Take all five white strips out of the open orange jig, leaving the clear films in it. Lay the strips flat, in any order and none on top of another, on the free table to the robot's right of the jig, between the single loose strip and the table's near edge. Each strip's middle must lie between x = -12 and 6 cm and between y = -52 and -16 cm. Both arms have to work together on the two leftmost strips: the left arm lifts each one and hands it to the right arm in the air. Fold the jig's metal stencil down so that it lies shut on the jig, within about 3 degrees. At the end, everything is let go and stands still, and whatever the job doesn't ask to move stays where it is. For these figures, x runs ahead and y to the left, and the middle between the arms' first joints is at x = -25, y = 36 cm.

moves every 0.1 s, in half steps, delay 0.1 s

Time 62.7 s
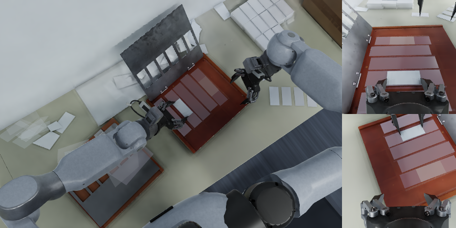C574 R558784351468594487465501594089e630688292 L510797341556566550566500425074e403712251

L499504497
L499504497
L499504497
L499504497
L499504497
R471498497500496500500 L498498496
R442496497500492500500 L498492496
R425494494502486501500 L498484496
R425494494502482501500 L500476500
R428494493500482500500 L502470504
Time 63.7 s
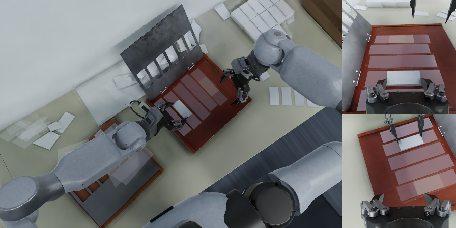C574 R546784350469594485457501590089e626688299 L509797340555568549566500425074e402712250

R427492495500482500500 L505462507
R427492495499482502500 L503460506
R428492493499484502500 L503460506
R432496491500484500500 L491460495
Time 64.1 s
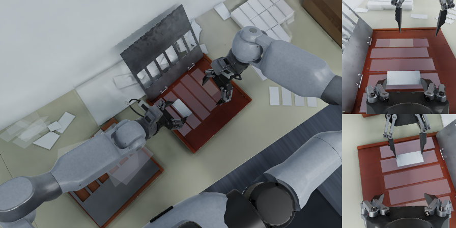C574 R531782349471594481446501584089e618687309 L509792340555568549566500425074e401709249

R430498485500482500500 L481456485
R435498485500484500500 L478458483
R458500492500492500500 L491468492
R470502487500494500500 L498476496e493472500
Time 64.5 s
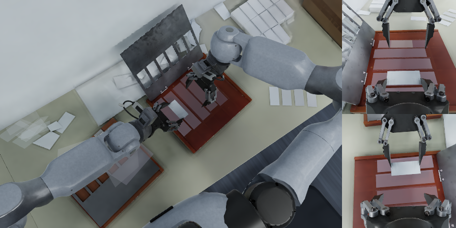C574 R518781346473594478438501578089e611687317 L505787336555568549567500425074e397705246

R472504481 L499478497e495470501
R469504478500494500500 L497482498
R476504482 L497484498
R480504486 L500484500
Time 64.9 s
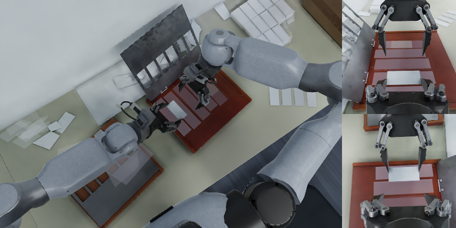C574 R513782343474594478436500577089e608686319 L504785335555568549566500425074e396702246

R485504487500498500500e487488511 L502486501
R488504489e488486509 L502486501e500480504
R491502492498496499500 L502486501e500478504
R491502492 L501486503
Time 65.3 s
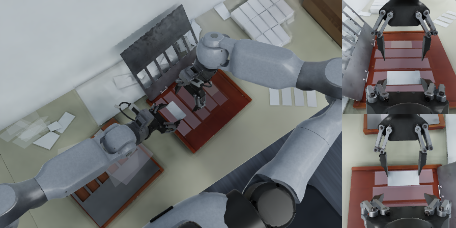C574 R510782341474594477435501576089e606685321 L503784335555568549567500425074e395701245

R490502494 L504488500
R494504494 L503488502
R496504495 L503488502
R496504495 L505488503
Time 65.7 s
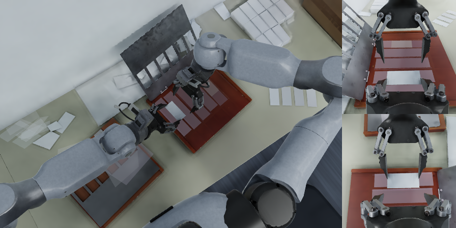C574 R509782340474594477434501575089e605685322 L503784334555568549567500425074e395699246

R498504496 L505488503e503486506
R500502496 L502492504e503488506
R500502496
hold
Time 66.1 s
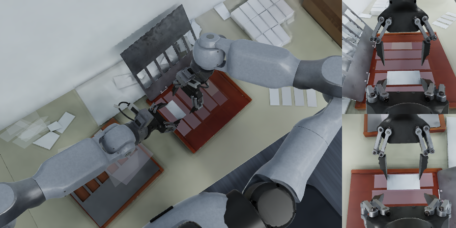C574 R509782340474594477434501575089e604685322 L503783335555567549566500425074e395698246

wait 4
R494504494
R489506491
R490506490
R492504491
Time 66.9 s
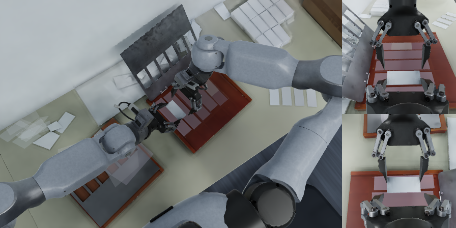C574 R507783338474594476434501575089e604685322 L503783335556567549566500425074e395698246

R492504491
R492504491
R492504491
R494502494
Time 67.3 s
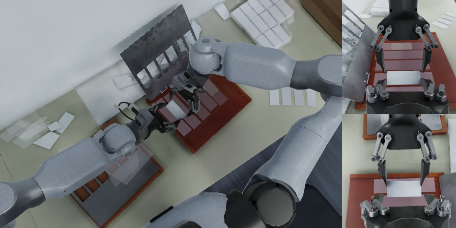C574 R505784337474594476434501575089e603685323 L503783335556567549566500425074e395698246

R497502498
hold
R500500500500498500474
R500500500500498500474
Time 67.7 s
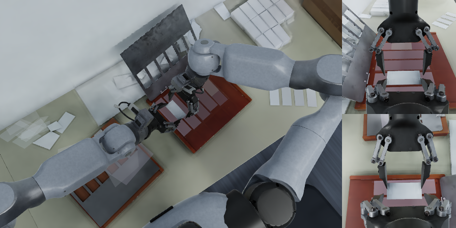C574 R505784336474594476434501575082e602685323 L503783335556567549566500425074e395698246

R500500500500500500481
R502500501500500500489
R502500501500500500489
R500500500500500500489
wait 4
L500498500500500500517
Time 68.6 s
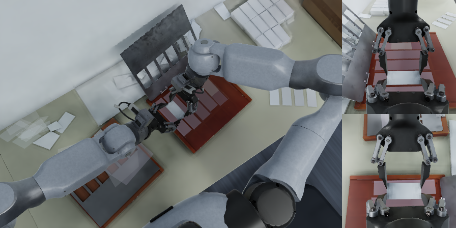C574 R505784336474594476434501575074e602685323 L503783335556567549566500425074e395698246

L500498500500500500517
L502500501500500500513
hold
hold
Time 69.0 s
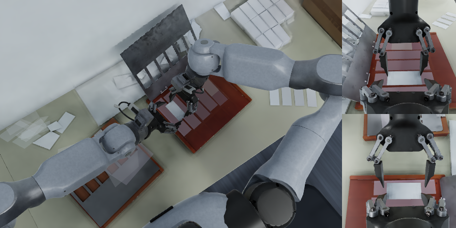C574 R505784336474594476434501575074e604685323 L503782335556567550566500425089e395698246

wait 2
R528502507500508500490 L492500491
R556504514500516500490 L482500483
R569506517500518500490 L472490477499496495500
R565504515502518501490 L470478476500494488500
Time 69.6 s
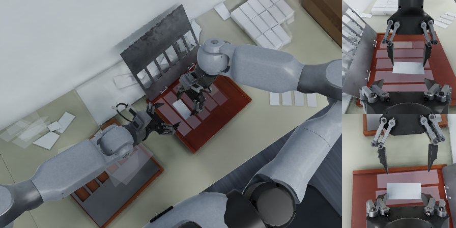C574 R515785339473594478441501581074e610686317 L500782333556566550567499426089e392697242

R565504515502518501490 L470474476502494485500
R566504513500518500490 L462466474502492480491
R567504516500518500490 L453460473501490478491
R565504515502518501490 L448458474501490478493
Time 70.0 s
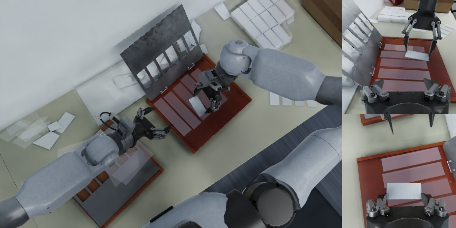C574 R531787342470594483454501589074e621687306 L490774327562556555571489431082e385698227

R567504516502520501490 L449458489501490478492e473514420
R567506516500520500490 L446458501501488478493e481518429
R566506517500518500490 L444458509502488476495
R566504517500518500490 L444462525502488476493
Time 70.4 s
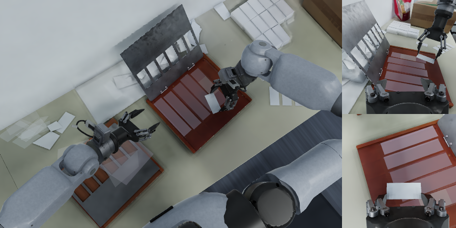C574 R543788345468594487465501594074e627688296 L481766327566546560573479435074e381699216

R569506517500520500490 L445468540501488478494
R569506517502520501490 L447470543501488478500
R569506517502518501490 L448474551501488478492
R571506518500518500490 L454478556501488478493
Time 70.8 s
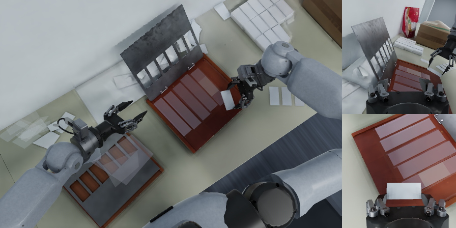C574 R557789348466594492478500598074e632689287 L471759335568534565573467441067e381702212

R571506518500520500490 L457478558501488478495e508536507
R571506518500520500490 L462480561501488478493e511542513
R569506517500520500490 L465484565501488478494
R568506518500520500490 L469484565503488479500
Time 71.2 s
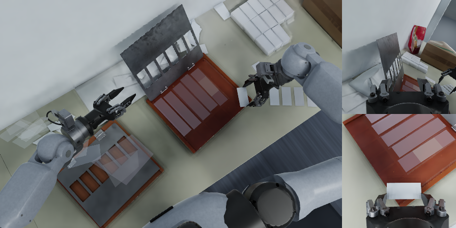C574 R572790351466594497492500600074e635689280 L464754348567522571571455446057e383707215

R564514516500516500490 L478494566503492488493
R556520514500512500490 L488502560500498496493
R547522511500510500490 L493500552500500500495
R536518509500508500490 L489500542
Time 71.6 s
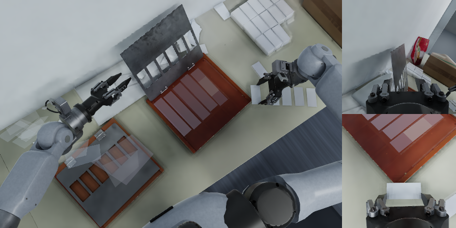C574 R583794354466594500501500600074e636690277 L462754360566518573570451448050e386711222

R527512506500506500490 L494498531e511512520
R518514506 L495498516e508512507
R511516504 L498500503
R508516502
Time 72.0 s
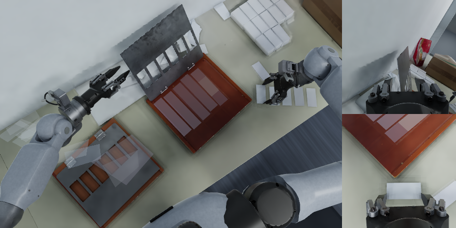C574 R588797355466594501504500600074e636689277 L461753364566518573571452448050e387712225

R506512501
R506510501
R505510503
R505510503
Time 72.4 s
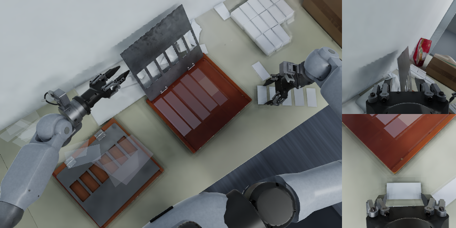C574 R589799355466594501504500600074e636689278 L461753364566518573571452448050e387712225

R503508502
R502506501500500500516
R499504502500500500516
R497502501502500501512
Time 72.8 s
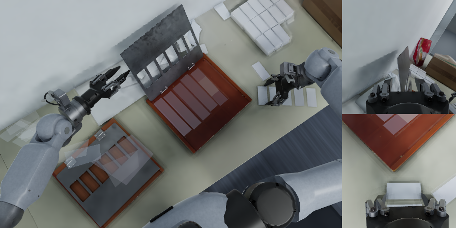C574 R590800356466594501504500600087e636689278 L461753364566518573571452448050e387712225

hold
hold
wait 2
R499480502 L504508516496498495500
R499460502 L507516532492494491500
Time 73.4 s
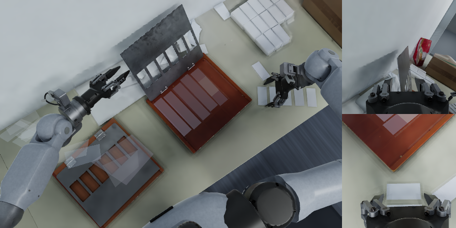C574 R590798355466594501504501600089e637690276 L461754366566518573570449450050e388713227

R499440509502508508500 L516514537494496494484
R500428512503514518500 L519510532498498499484
R508426514505518524500 L516504525500500500469
R509426517507520527500 L511502518500500500477
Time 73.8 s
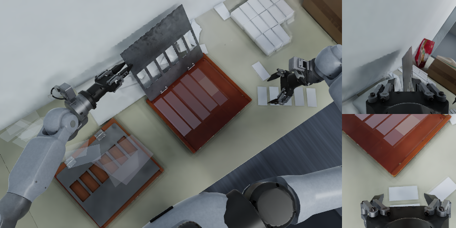C574 R590786356456590505512500599089e638691269 L465756370565518574570447451028e391715231

R512426519507522527500 L509496505504502505485
R514426520507522527500 L513490494509504508500
R516428521507522527500 L526478476516510516500
R517430519506522526500e504496465 L536472461521514524500
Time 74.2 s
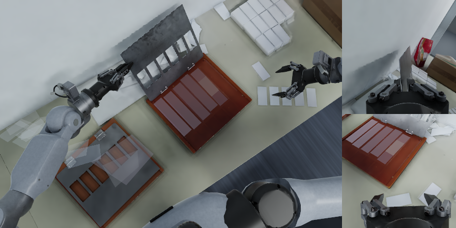C574 R592772359440578517527500596089e639693261 L468755369566518572571456446014e391714232

R511458513504514514500e503484483 L546468453524516526500e487490479
R509490505 L550472450525518524500e489496480
L550476450526518522500
L550482450526518522500
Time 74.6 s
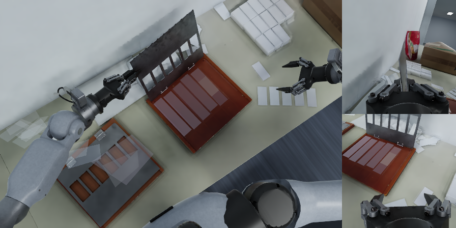C574 R593767360437574521533501594089e640692257 L476750359571518568570481431014e388711228

L549488447525518521500
Re500480504 L549492447524516523500
Re501478505 L548500449523516525500
L549502447522518526500e494496490
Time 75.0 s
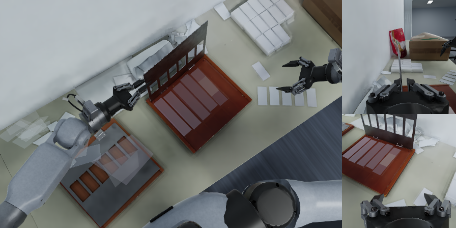C574 R594766360437574522533500594089e640691257 L486749349576520562562506422014e386709226

L546508448521516528500e495498488
L544508452522510529500
L547518451522510529500
Re500482504 L548522449521512528500
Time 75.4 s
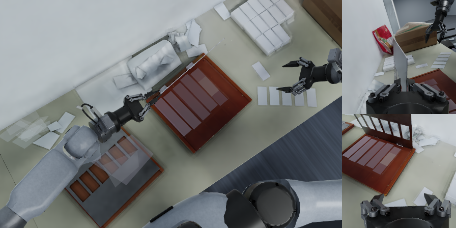C574 R594767360437574522533501594089e640690258 L494752339576527559550532420014e386708224

Re500484504 L544528452520512530500
L540530454520512530500
L541532457520514530500e503504506
L540536458520514530500e506508510
